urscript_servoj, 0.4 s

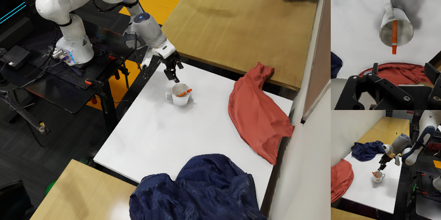R joints -19 18 19 -145 -14 192 -4, 574 49 199, 49 12 -86, -26 97 -1, 88. Camera 959 -814 1219, -28 52 -81, 88 48 0
servoj([-0.3333, 0.3195, 0.3332, -2.5299, -0.2420, 3.3500, -0.0709])
rq_move(0)

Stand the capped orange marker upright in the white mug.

servoj([-0.3347, 0.3111, 0.3357, -2.5348, -0.2423, 3.3460, -0.0676])
